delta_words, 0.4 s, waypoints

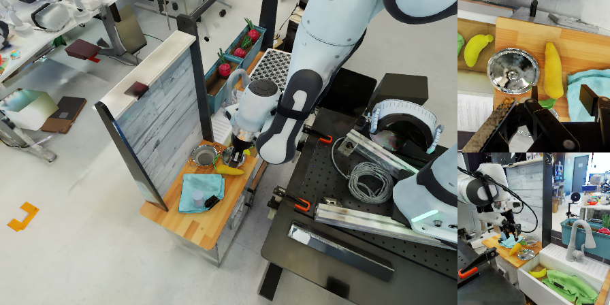R 23 757 487, -18 98 3, -27 -2 -96, 53. Camera 854, 0 83 56, 100 0 0

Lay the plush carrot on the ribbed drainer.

R left 13 down 22 near 4 tipaway 1 ccw 7 tipleft 1 close 1
